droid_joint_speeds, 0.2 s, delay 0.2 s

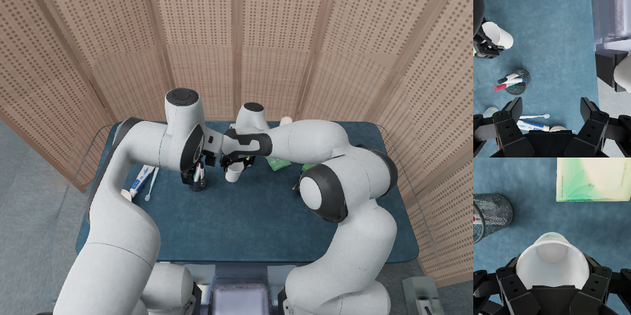R joints -7 22 34 -120 4 134 -39, 484 37 129, -19 20 -96, 26 -93 -25, 67. L joints 1 -41 -16 -142 -7 102 45, 329 152 381, 0 6 -100, -99 15 1, 72. Camera -98 -4 1145, 53 3 -85, 4 -100 -1

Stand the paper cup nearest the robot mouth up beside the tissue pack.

[0.15, 0.16, -0.15, 0.02, -0.17, 0.14, 0.13, 0.21, 0.15, 0.04, 0.22, -0.27, 0.14, 0.30, 0.34, 0.15]
